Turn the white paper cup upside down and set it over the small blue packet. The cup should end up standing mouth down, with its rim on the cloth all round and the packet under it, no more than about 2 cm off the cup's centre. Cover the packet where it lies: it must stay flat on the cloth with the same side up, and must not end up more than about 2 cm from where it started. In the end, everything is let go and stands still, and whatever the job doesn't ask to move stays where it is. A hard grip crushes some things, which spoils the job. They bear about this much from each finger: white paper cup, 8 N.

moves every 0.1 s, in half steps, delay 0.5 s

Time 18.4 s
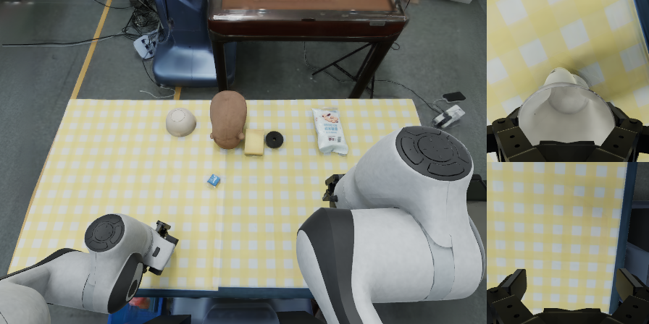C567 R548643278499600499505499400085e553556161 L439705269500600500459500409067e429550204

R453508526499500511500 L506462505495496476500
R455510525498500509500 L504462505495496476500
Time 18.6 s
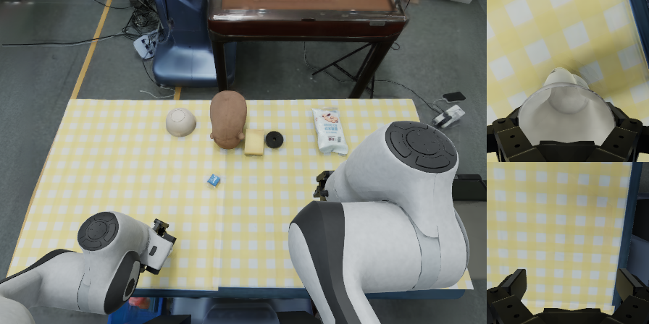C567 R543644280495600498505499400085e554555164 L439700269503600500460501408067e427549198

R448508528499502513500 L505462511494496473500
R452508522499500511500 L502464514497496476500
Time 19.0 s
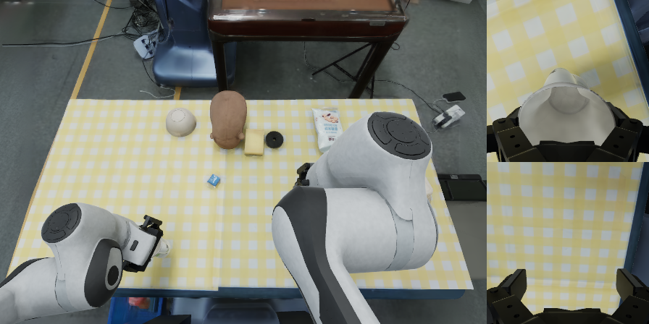C567 R532646285486599499505499400085e555553170 L439692269517598497464503407067e423549188

R453506524501500510500 L501470525495496476500
R455510523501500510500 L498476530496496478500
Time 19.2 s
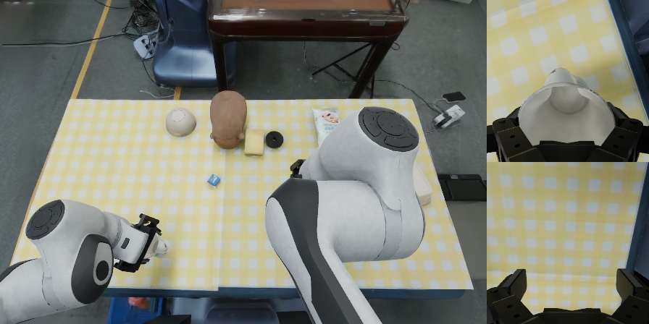C567 R528647287483599498505499400085e555552174 L439688269525597495465504406067e420549185

R448508528499502513500 L505478532492496473500
R453508524499500511500 L500478535495496476500
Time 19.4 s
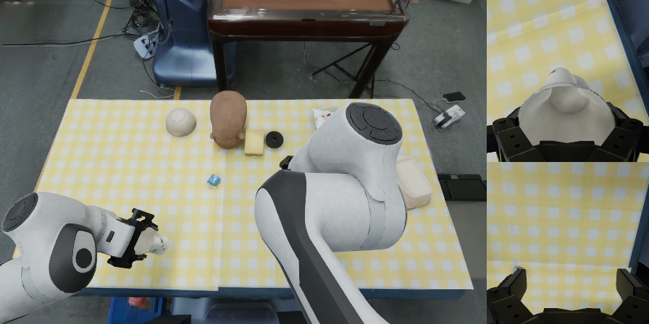C567 R523648290479598498505499400085e555551178 L439684271533594495468506406067e418550183

R453512526499500511500 L497482538495496476500
R448508528502500514500 L505484540496494472500
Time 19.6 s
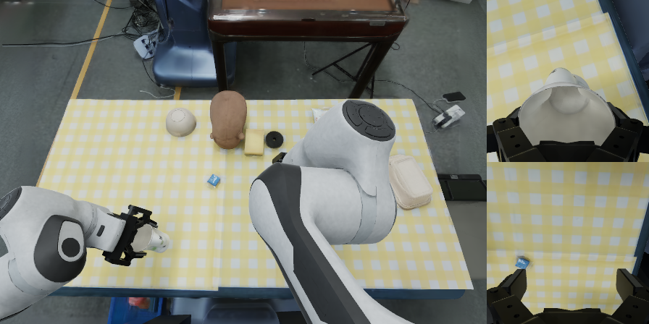C567 R517649292474597498504499400085e554550181 L439680273542591494470507405067e417550184

R454508522501500510500 L498488538498496478500
R453512526498500509500 L495492541496496478500
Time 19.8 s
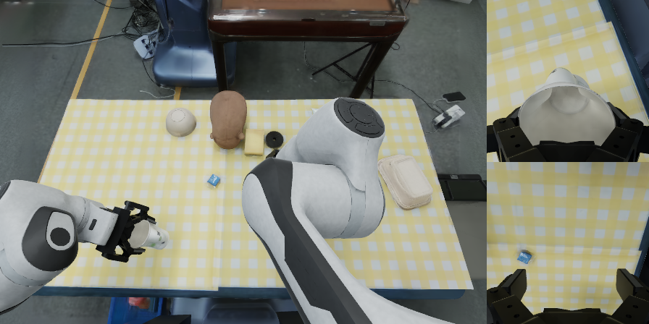C567 R513649294471596498504500400085e554549185 L439678275549587493473508404067e417550187

R446508530500502515500 L505490544494494471500
R453506526501500512500 L497494540495496476500
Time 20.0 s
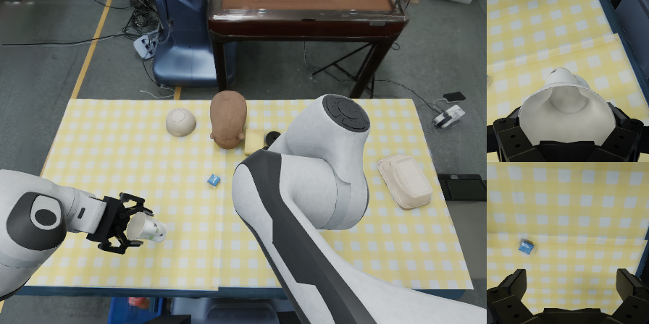C567 R508651297468595498504499400085e553549189 L439675279556582492475508404067e417549192

R455512523501500510500 L494496543496498480500
R447508526499500513500 L503486545496494472500
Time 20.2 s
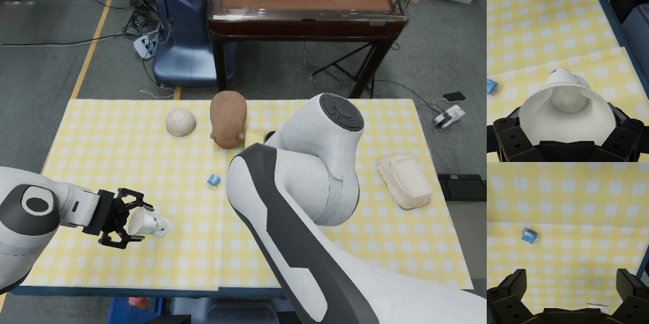C567 R503651299463593498504500400085e552549192 L439674283564576492478509403067e417549197

R451508525499500511500 L495492539498494478500
R453514526499500511500 L491498540496496478500
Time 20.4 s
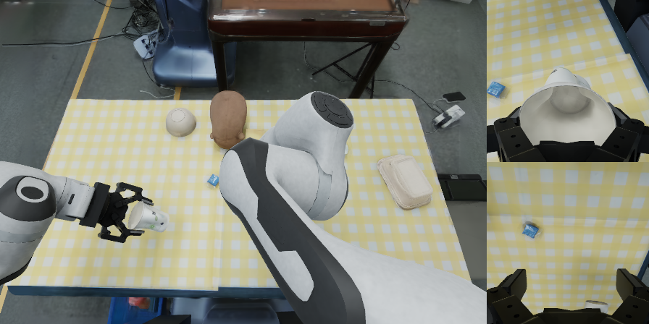C567 R496652302458591498503500400085e551549197 L439672288573568492482509402067e419550206

R448508530502502514500 L503486547496494472500
R453506524501500510500 L495490541498496478500
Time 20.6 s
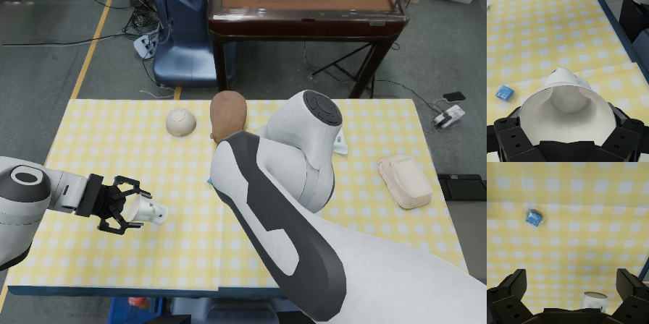C567 R493653304456590498503500400085e550549200 L438672291576565492482508402067e420551212

R453512524500500508500 L493500542496496480500
R448508528499500513500 L503486545494494473500
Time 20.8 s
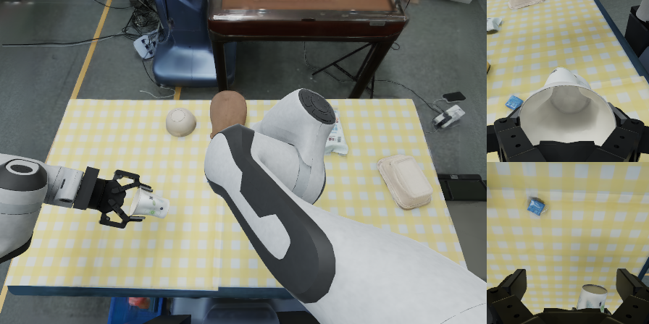C567 R488654306452588498503500400085e548549203 L438671295582557493485508401067e421553218

R455506523501500512500 L495490541495494476500
R453514524499500511500 L491500542496496478500
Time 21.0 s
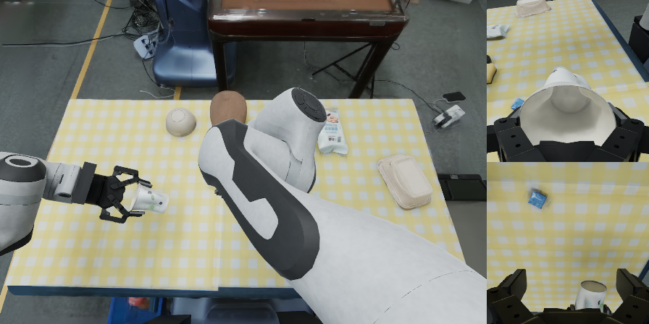C567 R484655309449586498503500400085e547550208 L438669298587550493488508401067e422556225

R450508527499502513500 L503488545497494476500
R451506526501500512500 L497490540496496478500
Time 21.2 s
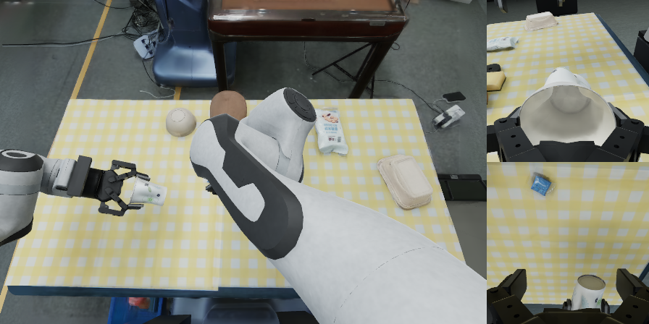C567 R478656311446584498503500400085e545551211 L437669302590543494490507401067e422559232

R460510522500500508500 L493500533497496482500
R467506516500502508500 L498492530497496482500
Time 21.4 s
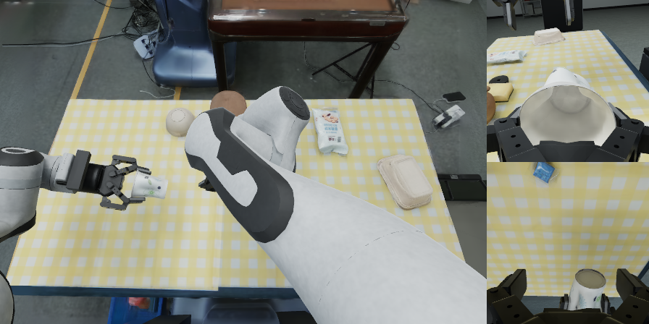C567 R473657313442581498503500400085e543551214 L438668307594533495493505400067e422562237

R463504517500500508500 L499492532497496484500
R471508515500500506500 L497498526499498488500
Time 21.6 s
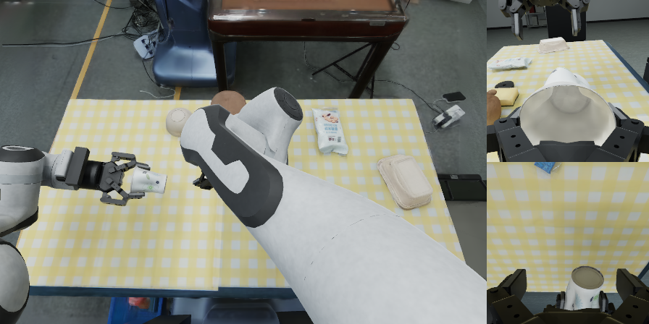C567 R469658315439579498502500400085e541553218 L437667310597526496495505400067e421566242

R479504514 L498498521499498490500
R482502511501500504500 L499498517498498492500
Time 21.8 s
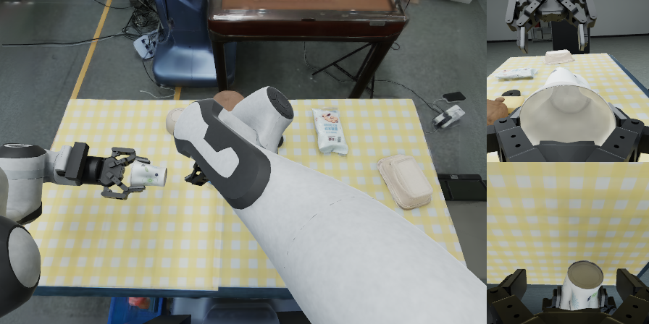C567 R464659318436576499502500400085e539554222 L437666315599517498497503400067e419571247

R484502509501500504500 L498498515498498494500
R486504508501500504500 L498498515498498494500
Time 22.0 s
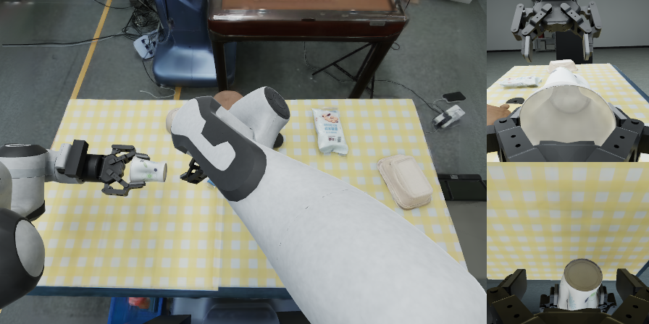C567 R460659320433574499502500400085e538555224 L437665317599511499499502400067e418573250

R486504508499500504500 L498498515500498492500
R484504509 L498500515500498492500
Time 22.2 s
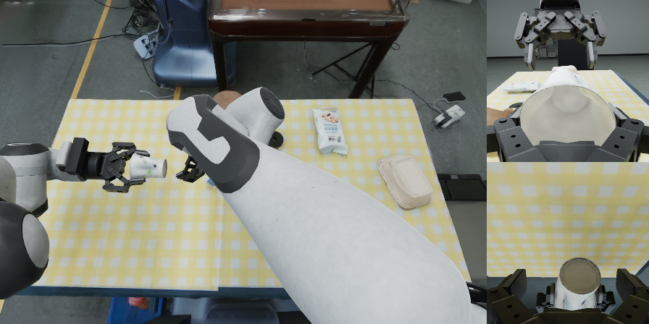C567 R458660321432574499502500400085e537556226 L437665319600507499499502400067e417575251

R488504508 L499502511
R493500504 L500500506
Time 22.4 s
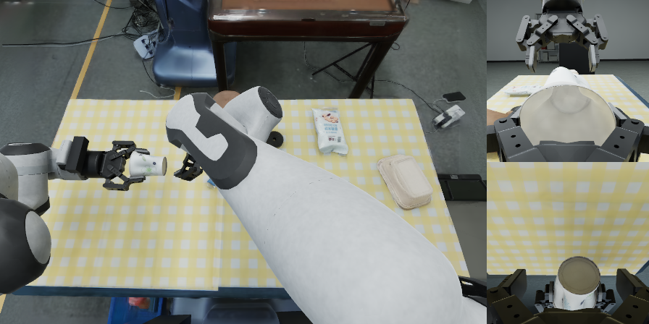C567 R457660322432573499502500400085e537557227 L436665320600505500500501400067e416576252

hold
hold
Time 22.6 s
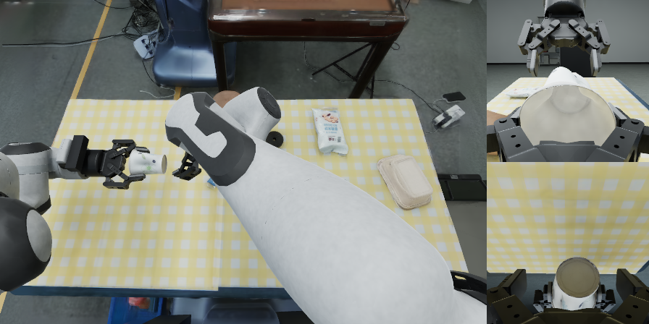C567 R455660322431572499502500400085e536557228 L436664321600503500500500400067e415577253

hold
hold
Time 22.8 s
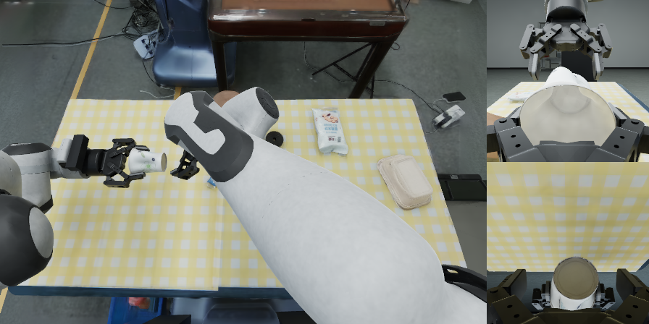C567 R454661323430571498502499400085e536558229 L436664323600500501501500400067e415579254

hold
hold
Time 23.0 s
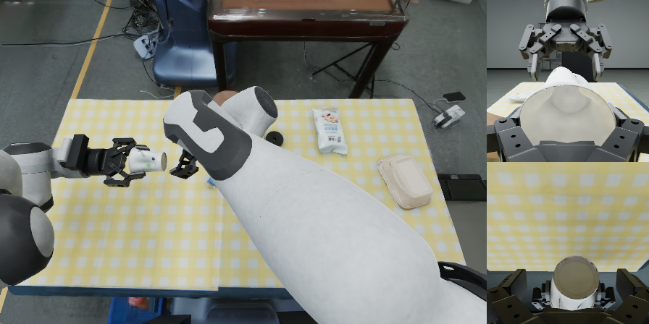C567 R454661323430571498502500400085e535558229 L436664323600500501501500400067e415579254

R480514497
R461528495
R453538495
R462534498
R476522503
R486510502
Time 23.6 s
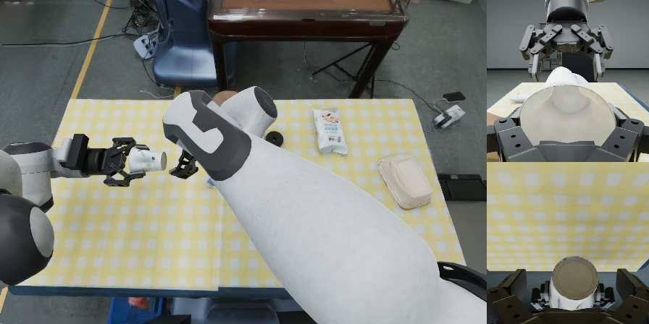C567 R453661323430571498502499400085e535558229 L436664323600500501501500400067e415579254

R488510501
R488512501
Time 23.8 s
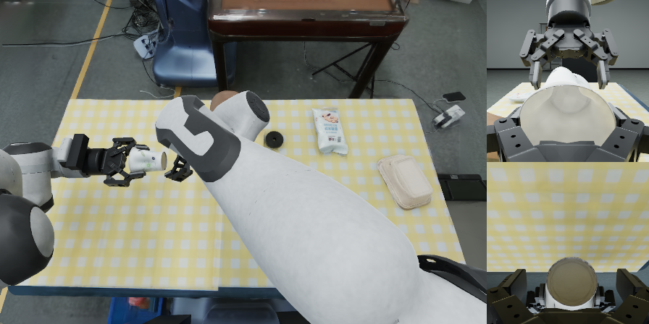C567 R448664322430571498502499400085e533559231 L436664323600500501501500400067e415579254

R486516502
R486514502
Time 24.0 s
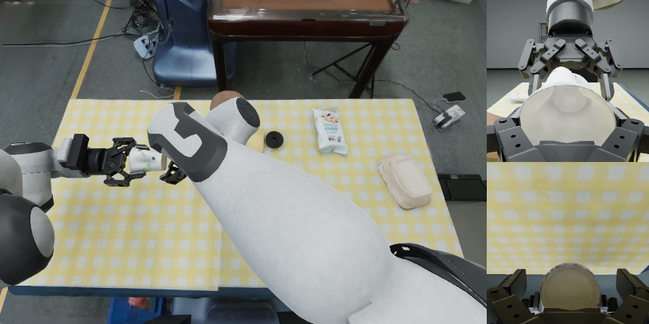C567 R445668322430571498502499400085e531561233 L436664323600500501501500400067e415579254

R492508502
R492508502
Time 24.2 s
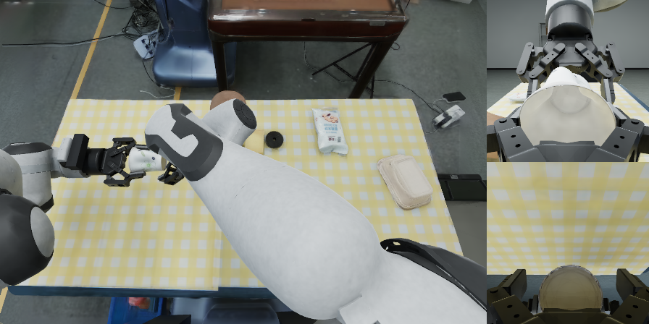C567 R444668322430571498502499400085e530562234 L436664323600500501501500400067e415579254

R490512503501502502500
R488512501
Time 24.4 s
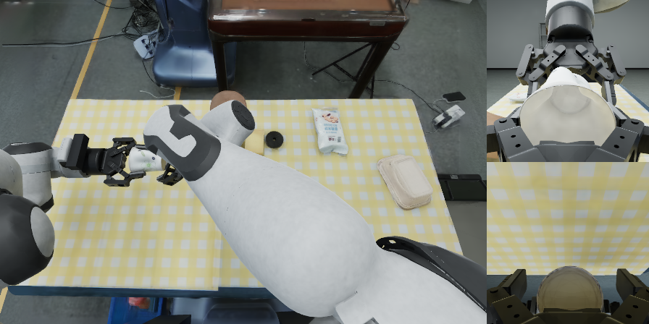C567 R442670321430571498502499400085e530562235 L436664323600500501501500400067e415579254

R494506502
hold
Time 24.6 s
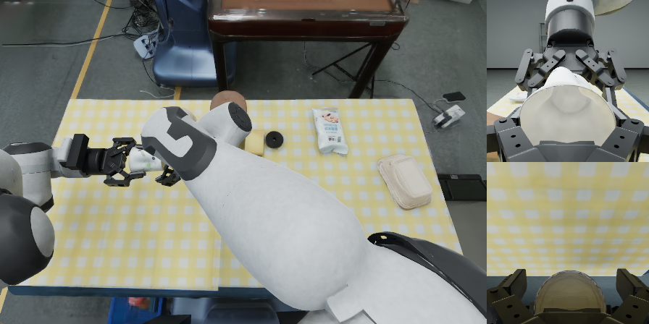C567 R441671321430571498502499400085e529563235 L436664323600500501501500400067e415579254

hold
hold
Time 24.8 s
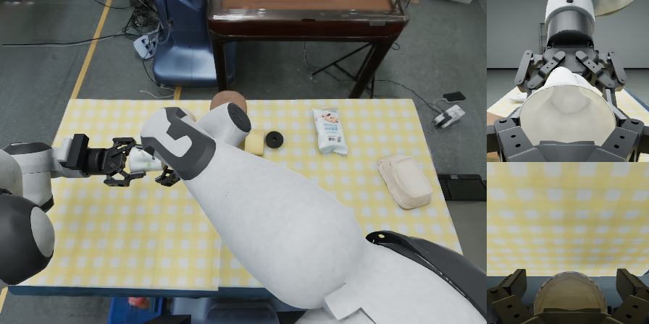C567 R441671322430571499501499400085e529563236 L436664323600500501501500400067e415579254

hold
R500502500500500500465
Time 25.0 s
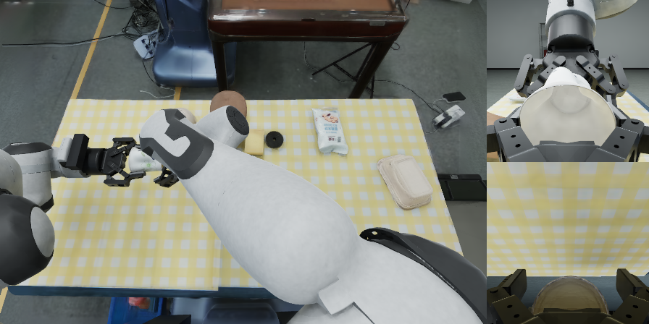C567 R440673321430571499501499400085e528564236 L436664323600500501501500400067e415579254

R500502500500500500465
R500500500500500500468
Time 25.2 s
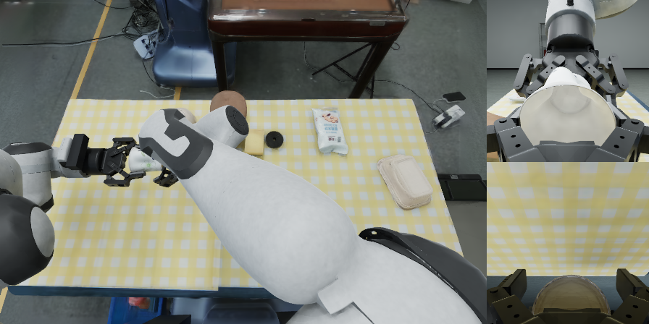C567 R440672322430571499501500400085e528564236 L436664323600500501501500400067e415579254

R500500500500500500477
R500500500500500500486
